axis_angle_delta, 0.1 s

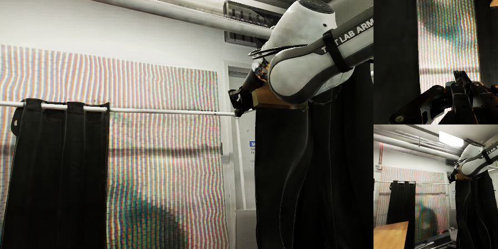R 512 82 664, 90 -12 -42, 14 99 1, 0. Camera -64 516 522, 90 -41 15, -41 -91 -3

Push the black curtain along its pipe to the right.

position: -0.6 -7.8 -0.5; rotation: -0.54 0.01 0.84 1.8; gripper: 0.0
